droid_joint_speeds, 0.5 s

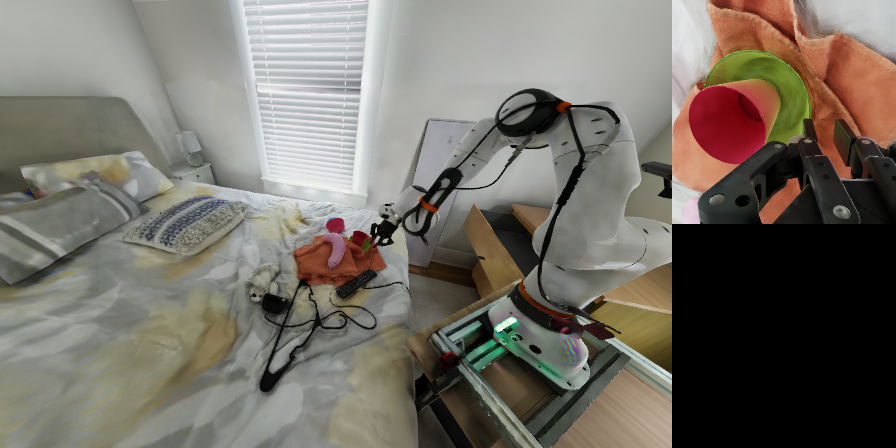R joints -21 40 25 -134 -23 187 -87, 542 153 73, 25 31 -92, -92 -23 -33, 24. Camera -56 649 693, 75 -36 -56, -41 -91 3

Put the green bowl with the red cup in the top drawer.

[0.07, 0.09, -0.05, 0.08, 0.00, 0.02, 0.01, 0.79]
